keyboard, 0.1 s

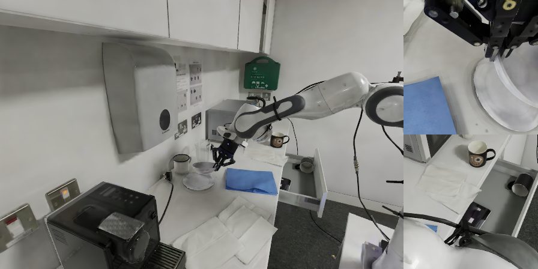R 66 488 822, -46 89 -5, -79 -38 49, 6. Camera 591, 0 36 93, 100 1 0

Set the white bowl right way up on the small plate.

> a3 f10 w2 i2 q1 x5
